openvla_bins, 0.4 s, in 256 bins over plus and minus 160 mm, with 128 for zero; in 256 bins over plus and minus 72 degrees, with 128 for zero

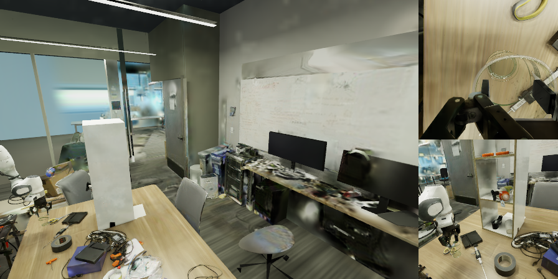R -1378 624 1617, 2 97 23, 74 -17 65, 52. Camera 1152, 0 -97 -24

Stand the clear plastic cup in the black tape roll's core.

128 128 128 128 128 128 166
